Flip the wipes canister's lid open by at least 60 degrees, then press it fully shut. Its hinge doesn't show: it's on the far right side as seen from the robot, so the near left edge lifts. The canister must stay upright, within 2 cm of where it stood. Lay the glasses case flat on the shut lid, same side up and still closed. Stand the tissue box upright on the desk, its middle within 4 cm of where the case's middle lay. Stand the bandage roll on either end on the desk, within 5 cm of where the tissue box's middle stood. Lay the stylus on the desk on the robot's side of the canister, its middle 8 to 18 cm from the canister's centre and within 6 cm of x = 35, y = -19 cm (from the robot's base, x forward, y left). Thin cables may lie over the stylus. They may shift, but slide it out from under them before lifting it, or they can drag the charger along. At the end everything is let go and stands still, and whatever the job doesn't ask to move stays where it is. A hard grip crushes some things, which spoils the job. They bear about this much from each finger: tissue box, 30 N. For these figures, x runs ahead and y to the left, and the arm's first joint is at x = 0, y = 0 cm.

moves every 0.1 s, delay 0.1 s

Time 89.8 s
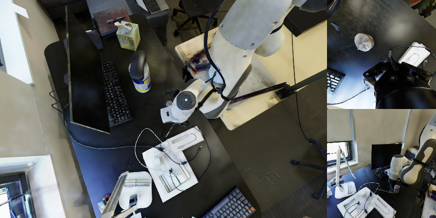C574 R521704293500600500584500446008e566546342

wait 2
R500482504
R499465508
R496452527
R493445546500499501493
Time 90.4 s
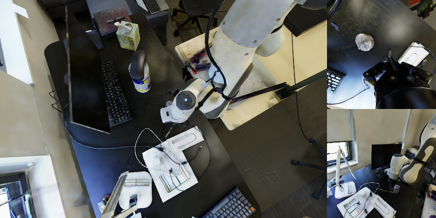C574 R520699293501600501584499446008e569544346

R493456559
R497470564
R500482562
R503490548500498501493
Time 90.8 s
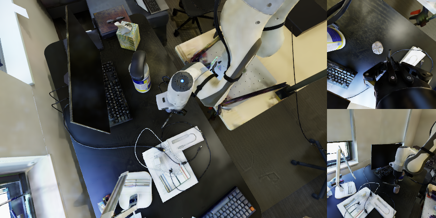C574 R516689308501600501584499446008e575539357

R503494545
R501495546500497501493
R499496551499497502493
R499495542
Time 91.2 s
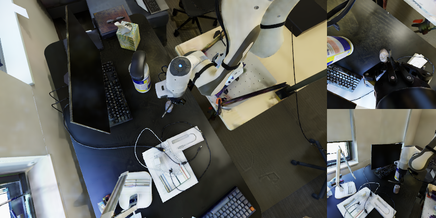C574 R515689321502600501585499447008e578538363

R499497542
R499500542499498502493
R498503547499498502493
R498503538499499503493
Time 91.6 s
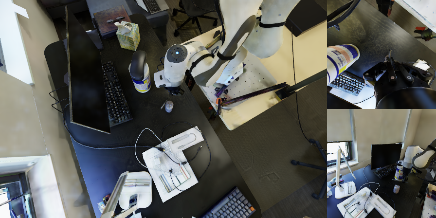C574 R513689333503600502585498448008e579538368

R497506538498499503493
R497509539498498503493
R497512543499498503493
R497511536499498503493
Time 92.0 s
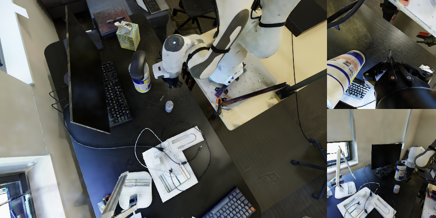C574 R511691343503600501585498448008e579538370

R497514537500498503493
R496517538500498503493
R495521543500498503493
R496518535
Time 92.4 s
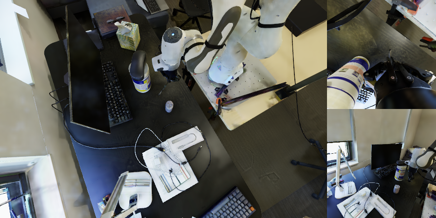C574 R510695356502600500586498449008e575538370

R496520537
R495521538
R493522544
R493519538502498502493
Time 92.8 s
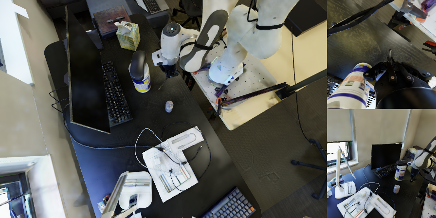C574 R509700365502600498586497449008e569540367

R491524537502498502493
R491529535502498502493
R491529531503498502493
R493533525504498501493
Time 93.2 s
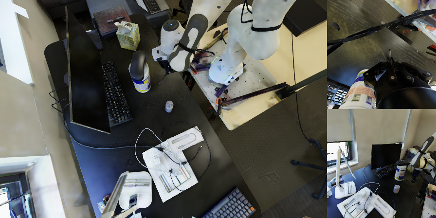C574 R508705373501600497586497450008e561543364

R495535518504499501493e451526507
R496533511503499501493e456524511
R497529509503499501493
R496520509
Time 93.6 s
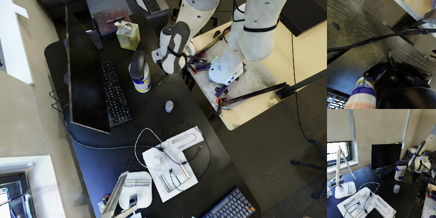C574 R507716376502600498587497451008e548549365

R495511509503500502493
R495504508503500502493
R496500508503500503493
R497500508503500502493
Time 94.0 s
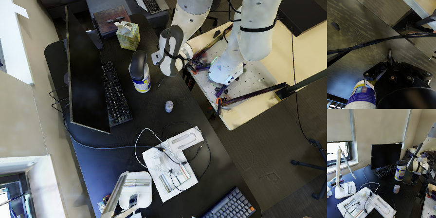C574 R507718376502600498587497451008e544552366

R498500509503500502493
R499501508502500502517
R500500506502500501517
R501500504501500500516
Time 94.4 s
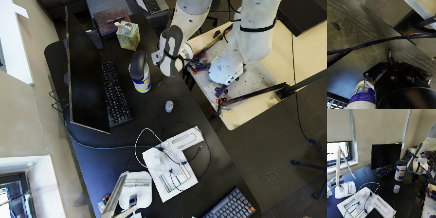C574 R506718378500600500587500451018e543552366

R501500502500500500506
hold
hold
hold
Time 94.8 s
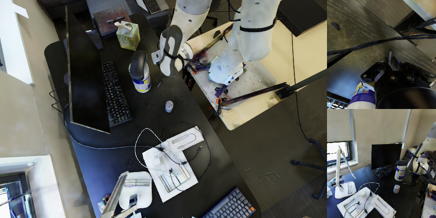C574 R506718379500600500587500451025e543552367

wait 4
R501494499
R501487499
R500476500
R500465499
R499449499
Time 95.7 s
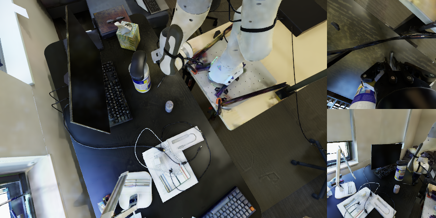C574 R505717381500600502587501451025e546551366

R499437500
R499429502497502499540
R501427503496503499540
R506445499495503499540e578476547
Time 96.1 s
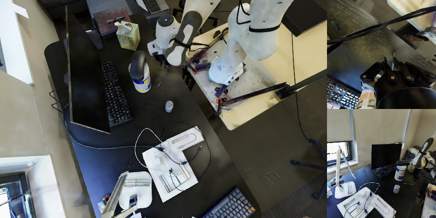C574 R500700386500600504588502453037e562543368

R509463496495503500540
R511481490496503499540
R511494487497502498532
R510499488499501497523
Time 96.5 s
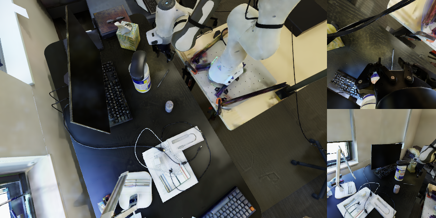C574 R500691387498600501587502452074e575538377

R508500491499501497514
R507499493499501498505
R505498495
R504498497
